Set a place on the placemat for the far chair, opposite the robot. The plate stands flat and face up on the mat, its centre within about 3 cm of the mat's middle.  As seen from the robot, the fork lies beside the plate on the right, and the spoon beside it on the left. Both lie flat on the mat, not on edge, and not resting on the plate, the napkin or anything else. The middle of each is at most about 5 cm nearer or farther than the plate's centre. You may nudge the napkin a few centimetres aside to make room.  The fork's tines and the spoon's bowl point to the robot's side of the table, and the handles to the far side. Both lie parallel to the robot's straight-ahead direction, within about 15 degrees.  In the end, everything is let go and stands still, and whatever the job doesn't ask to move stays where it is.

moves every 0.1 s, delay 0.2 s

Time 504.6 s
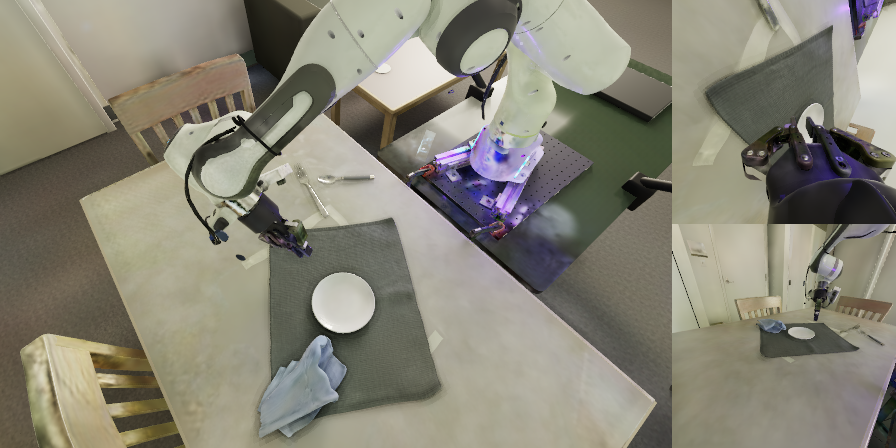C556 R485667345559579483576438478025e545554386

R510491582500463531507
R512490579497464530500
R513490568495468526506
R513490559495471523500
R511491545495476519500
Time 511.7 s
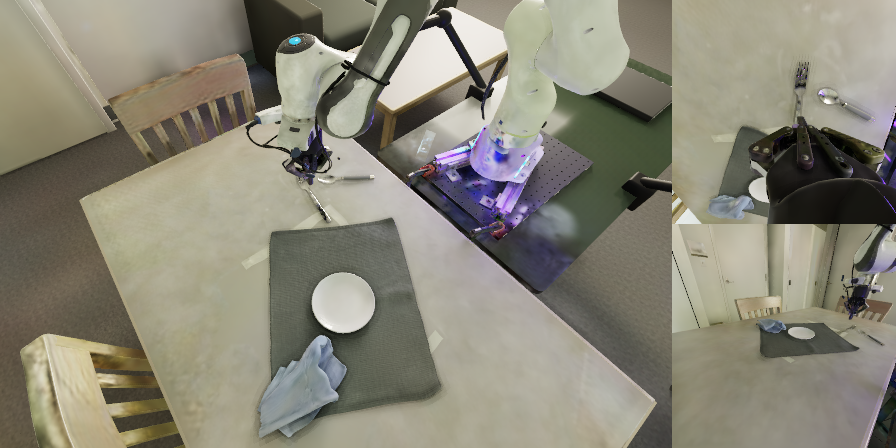C556 R485664394500600497586502551000e569519403

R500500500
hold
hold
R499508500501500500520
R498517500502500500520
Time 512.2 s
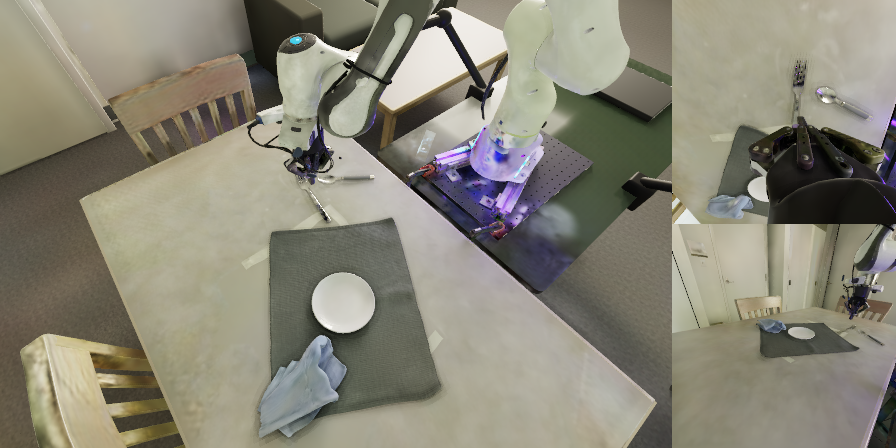C556 R486664394500600497586501551000e569519403

R498528501503500500537
R496538501504500501527
R494541500503500501518
R493540499502500501509
R491533498
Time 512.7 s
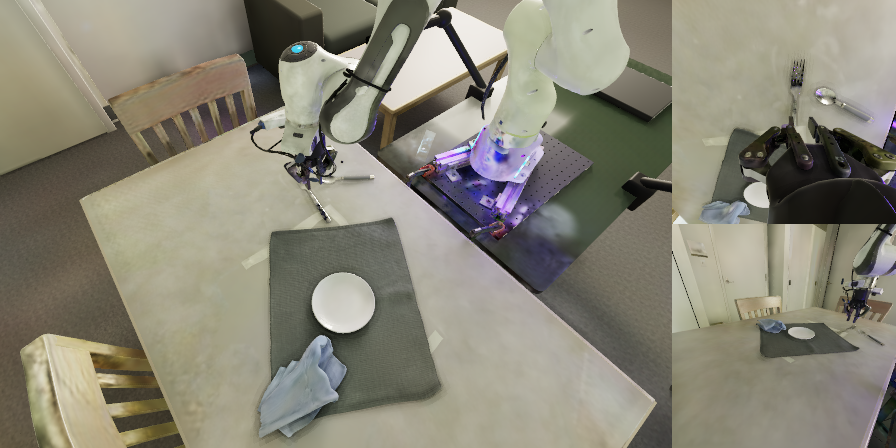C556 R487669395502600499586499551036e567521402

R488527498
R487521498
R487518498
R488514498
R488511498
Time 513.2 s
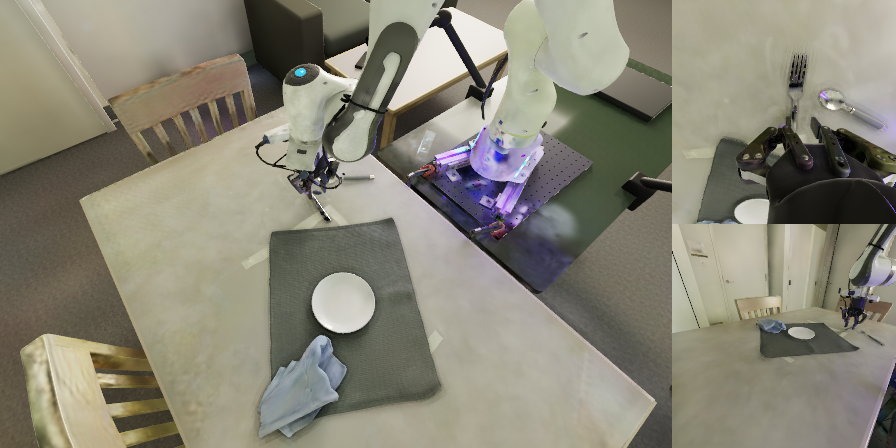C556 R488678395502600501586498552040e562525400

R488509498
R489508498
R489508498
R490508498
R491507499
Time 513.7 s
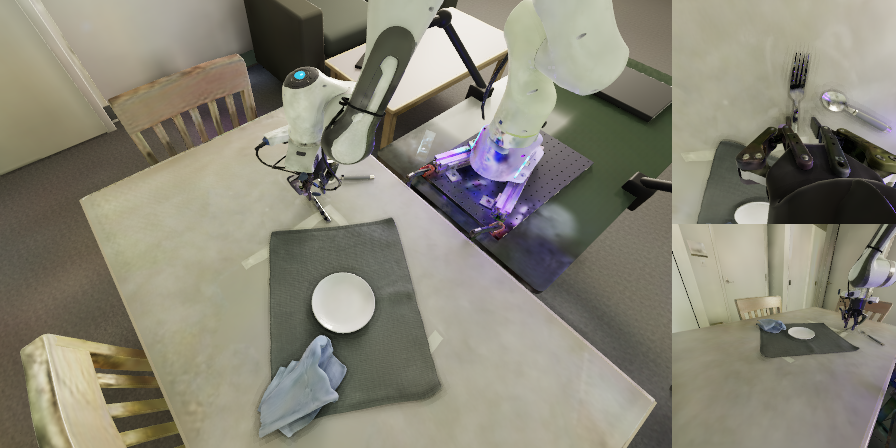C556 R487679395502600501586498551040e561526400

R494506499
R496503500
hold
hold
R501498499
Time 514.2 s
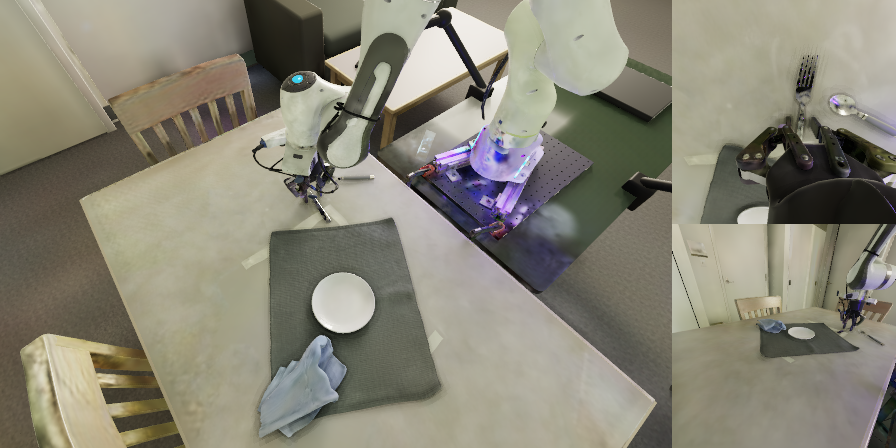C556 R485682395501600500586499551040e559528399

R501498500
R502498500
R502498500
R502498500
R502498500
R502498500
R502498500
R502498500500500500460
R502498500500500500460
R502498500500500500463
R502498500500500500473
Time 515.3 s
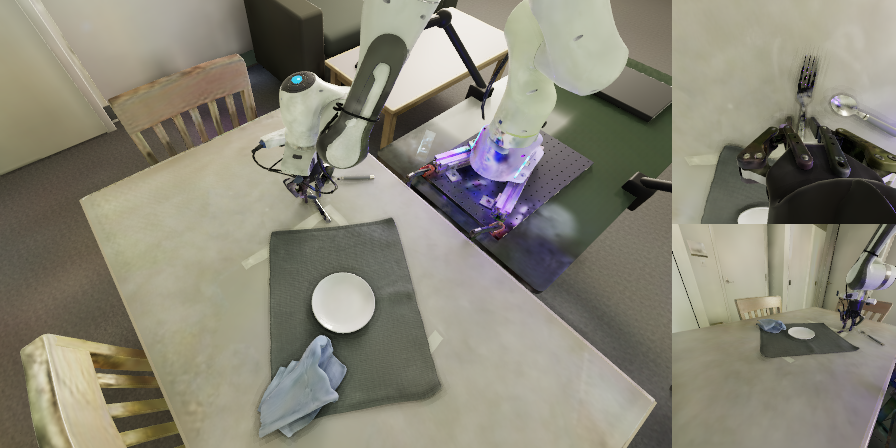C556 R485682395500600500586500551032e559528399

R502498500500500500483
R502499500500500500491
R501499500500500500491
R500500500500500500491
R500495500
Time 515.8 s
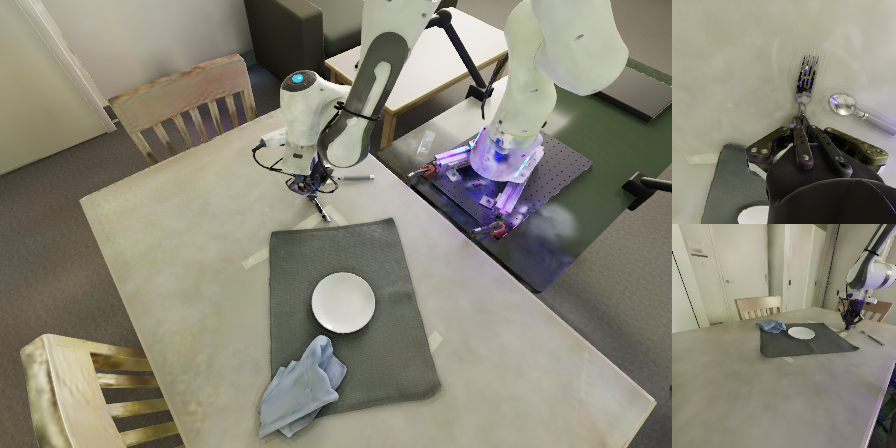C556 R485681395500600500586500551009e559528400

R500491500
R500478498
R501466496
R503458492
R505453489
R506465492503501499491
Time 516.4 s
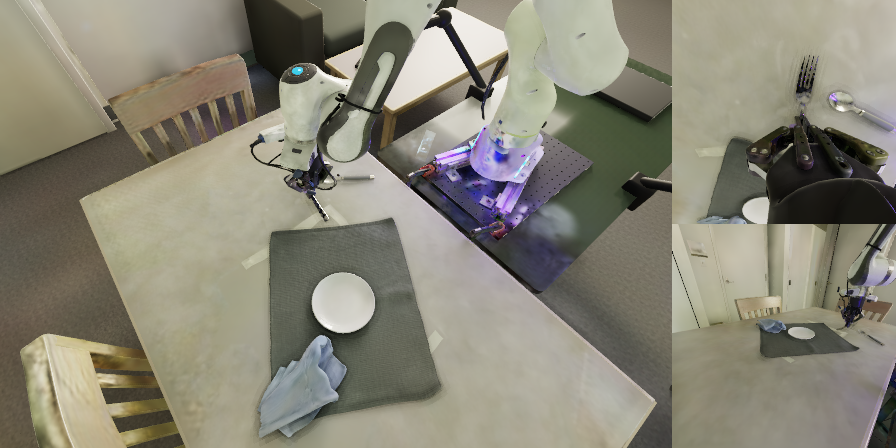C556 R484676393499600498586502551009e562525401

R507480496503501498491
R507493502503502498491
R505501505504502498491
R503503507504502498491
R502502505504501498491
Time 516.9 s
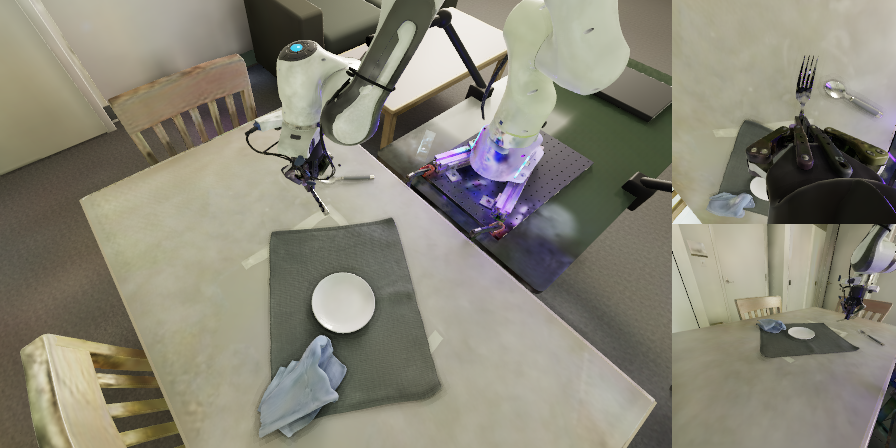C556 R485665389499600497585503552009e569519402

R500502503503501499491
hold
R498501500
R498501500
R498501500
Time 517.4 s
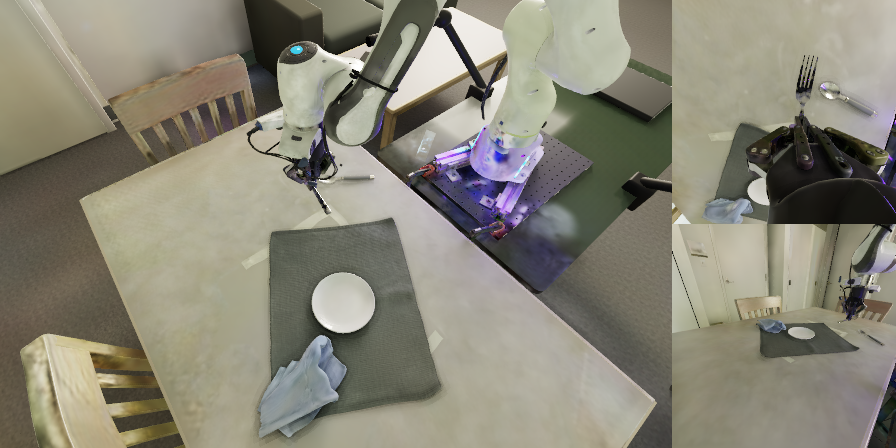C556 R486665391500600500586500551009e569519402

R498501500
R497501500
R497501500
R498501500
hold
hold
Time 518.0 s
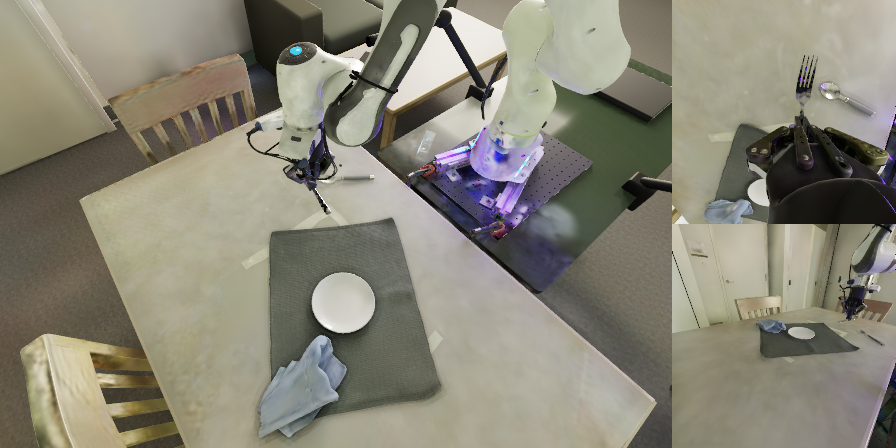C556 R486665391500600500586500551009e569519401

hold
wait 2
R500500496499503500491
R501500491499507500491
R502501479499517500491
R503501466499525500491
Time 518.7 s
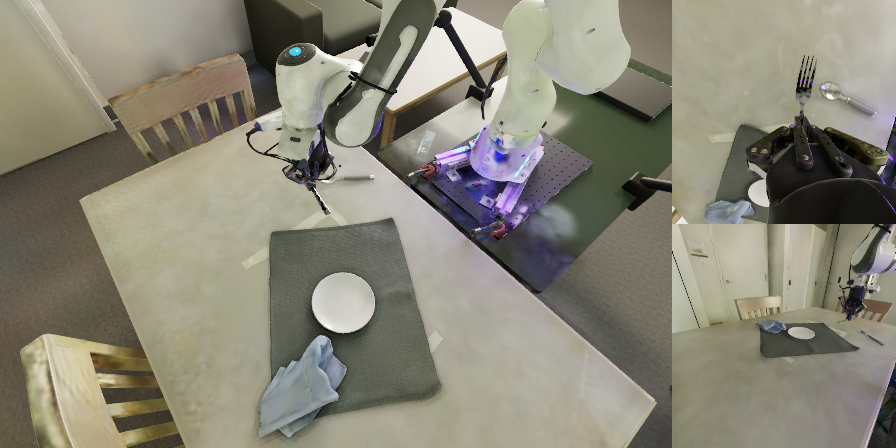C556 R485666391500600501587500550009e569520401

R504502452499534500491
R504503443499541500491
R504504439499545500491
R503505438499548500491
R502505439499549500491
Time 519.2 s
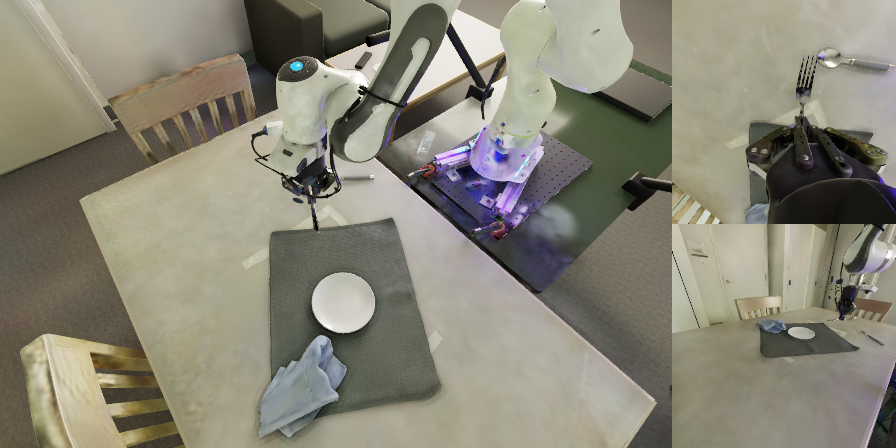C556 R487666377500600501599500516009e570521396

R502505440499549500491
R501505442499549500491
R501506444499548500491
R500509453499544500491
R499512461499539500491
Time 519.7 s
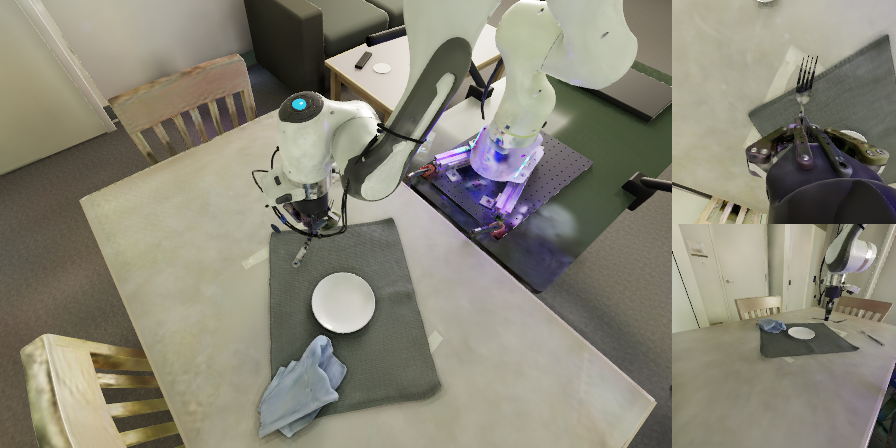C556 R489666354500600501590501457009e572524385

R498518472499529500491
R497522479499521499491
R497525486499513499491
R497526491499508500491
R497524493498504500491
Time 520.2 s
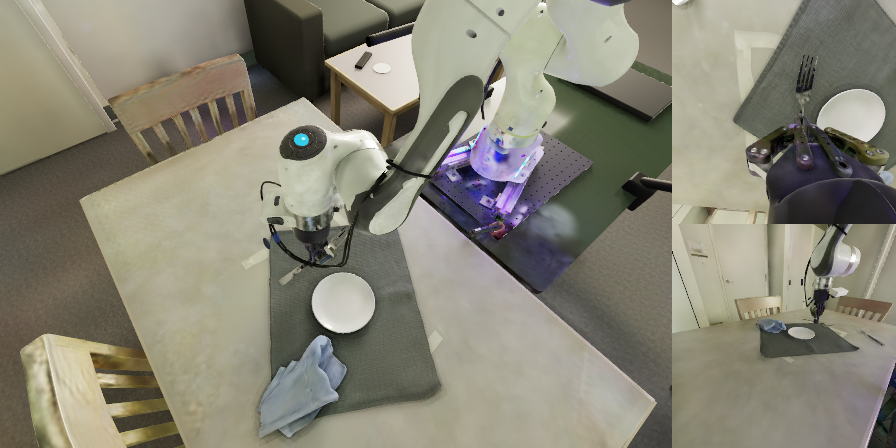C556 R490671341500600501567501425009e573529376

R498521493498503501491
R497517493497502501491
R497514494497502501491
R497509494497502501491
R497506495496502501491
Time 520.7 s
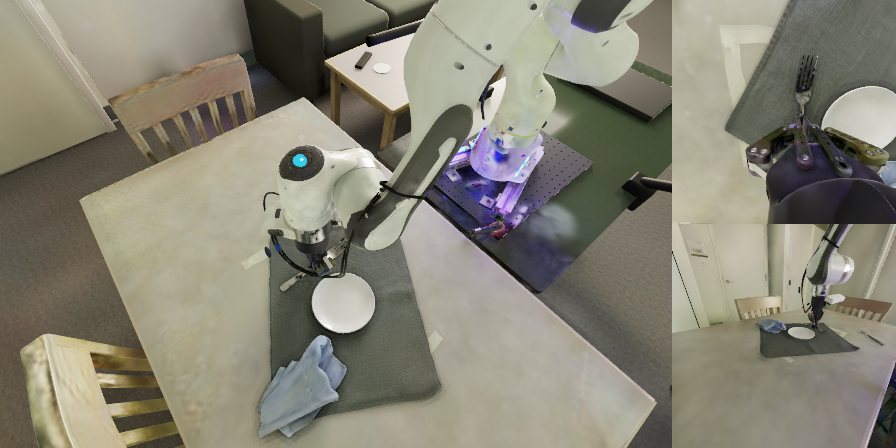C556 R491678340501600503564502423009e570534372

R497503495496502501491
R497502495496502501491
R497502495496502501491
R497502496496502501491
R498502497497501501491
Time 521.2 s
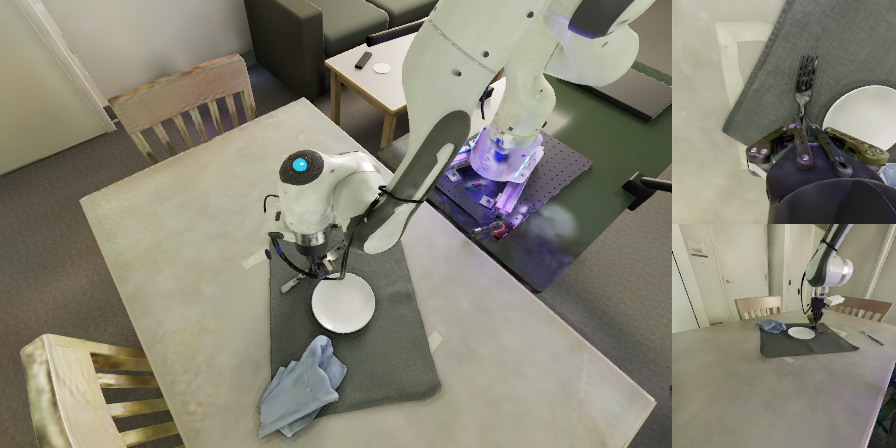C556 R490679340501600503564502423009e570535371

R499502499
hold
hold
hold
hold
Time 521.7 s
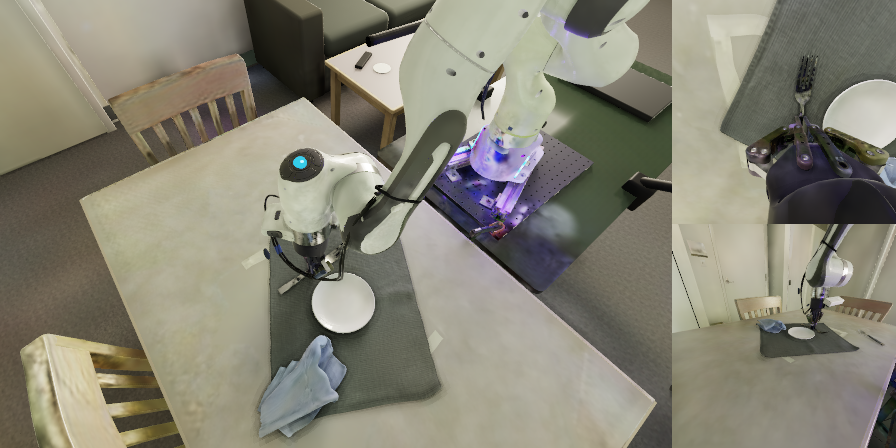C556 R489680339500600500562500422009e569536372

hold
R501499501500500500515
R501499501500500500515
R501499501500500500515
R501499501500500500506
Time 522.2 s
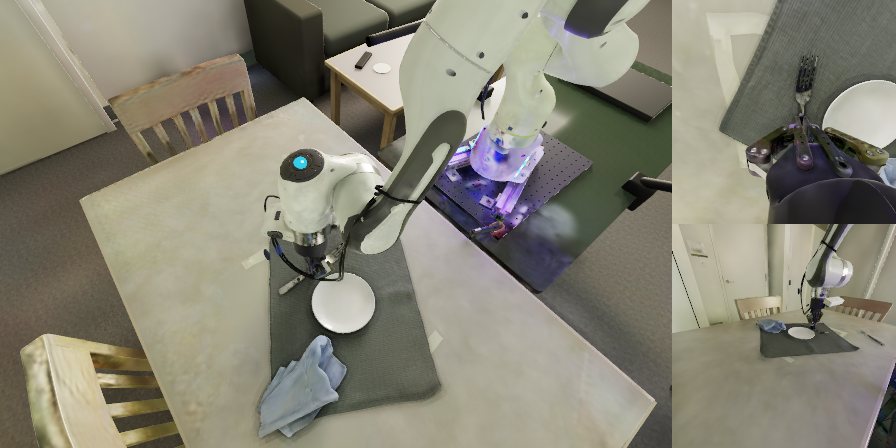C556 R489680339500600500563500422013e569536372

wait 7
R501490500
R501481500
R504467514500507500500
R507456528501513499500
R515460554502518498505
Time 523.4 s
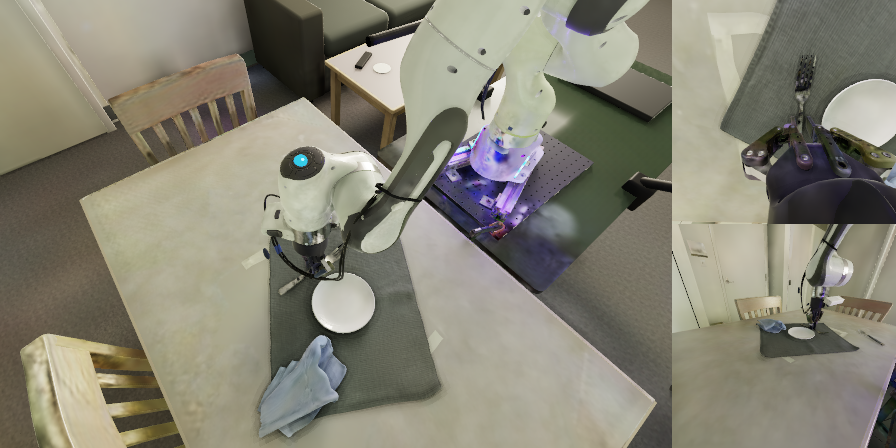C556 R489678339499600499562500422024e570534373

R522467572502520498505
R528478584502521498507
R530485589502522498500
R529489588501523499505
R527490587501523499500
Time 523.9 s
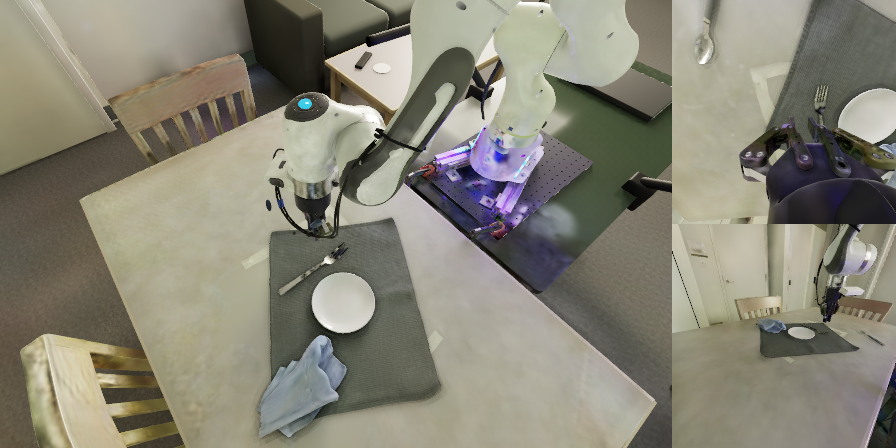C556 R491667360499600499545499411031e575524383

R525490583501522500500
R523489579500521500500
R520490569500519500500
R517490560500517500500
R513491547501513500505
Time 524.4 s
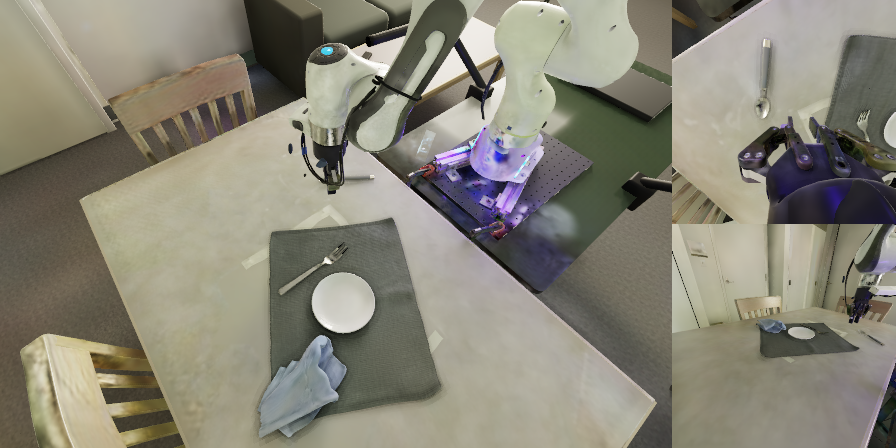C556 R499665393500600499519499402034e579516396

R510493538501511500505
R507494529501509500500
R505496524502508500500
R503497516502505500500
R501497510502504500500
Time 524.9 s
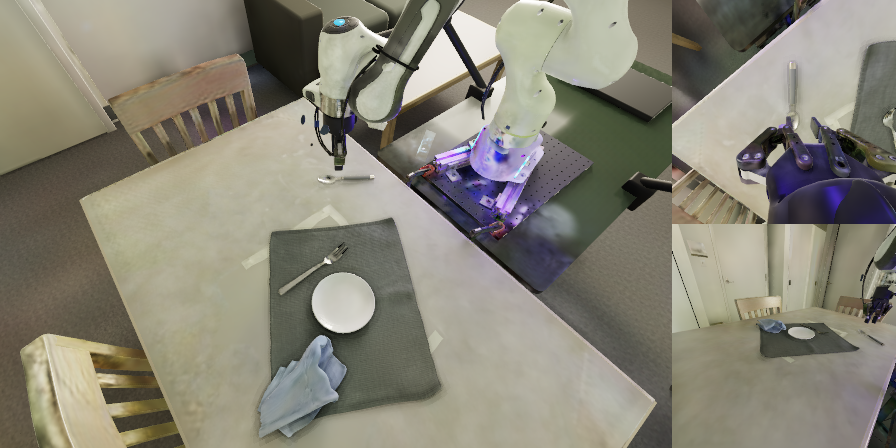C556 R504663410500600498504498400039e581513404

R499498505502502500500
R498498504
R498498504
R498498504
R499498504
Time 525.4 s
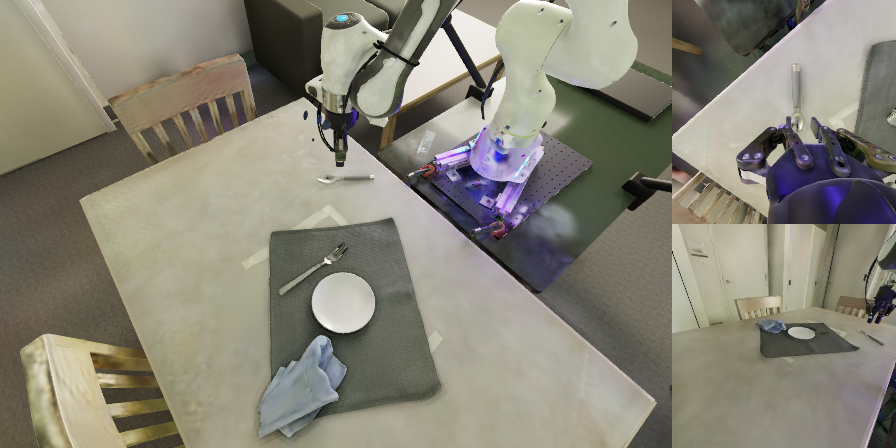C556 R504663412500600498502498400039e582512405

R499498503
R499499502
hold
hold
hold
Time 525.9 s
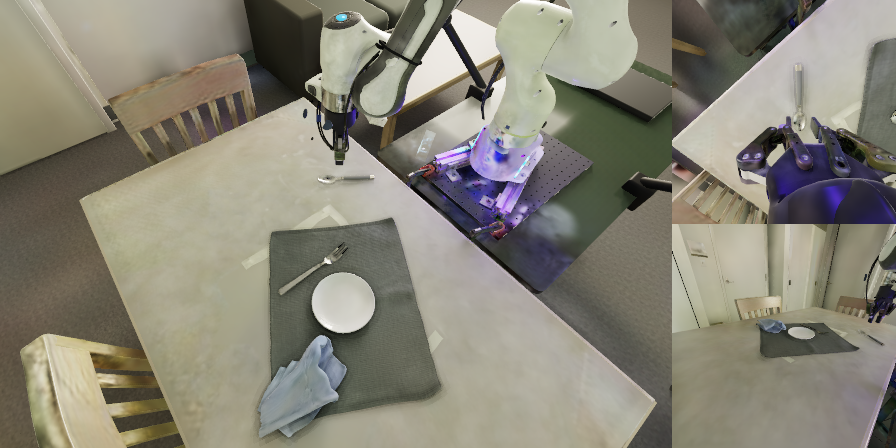C556 R504662413500600500501500400039e582512406

R504507499500499500500
R508513498500497500500
R514524497500494500500
R518533495500492500500
R516537497500493500500
R512538499501494499500
R507534501501495499500
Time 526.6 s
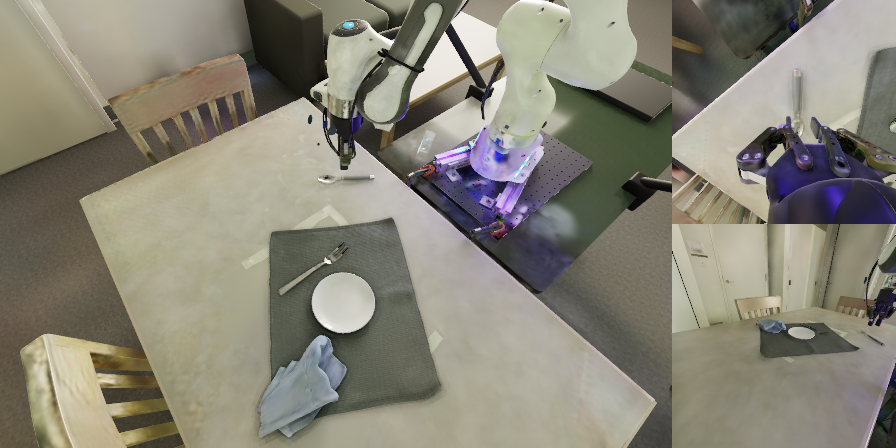C556 R508667412500600499505499400039e580513405

R503531502501497500500
R499526502
R496522501
R495519501
R494517500
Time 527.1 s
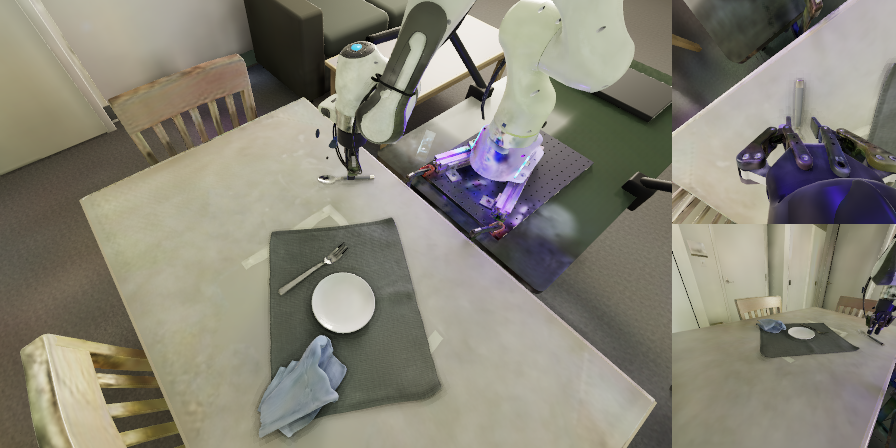C556 R512676412500600500508500400039e574517401

R495514500
R495511500
R496509500
R496508500
R496507500
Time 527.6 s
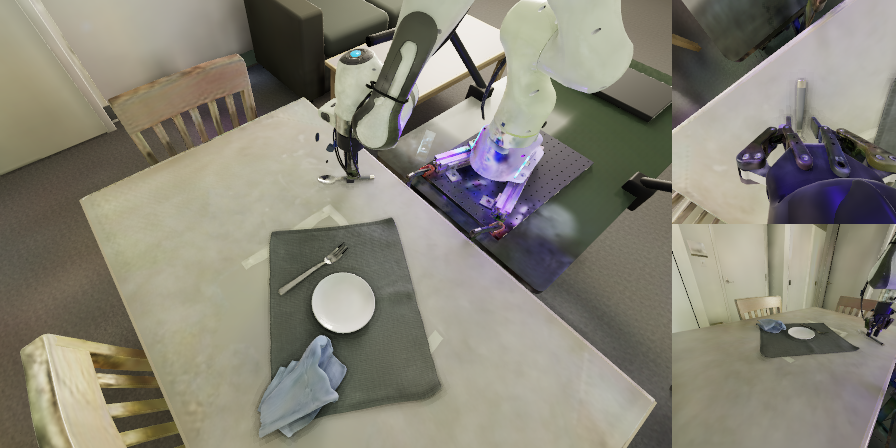C556 R511679412500600500508500400039e571519400

R496507500
R497507500
R498506500
R498504500
hold
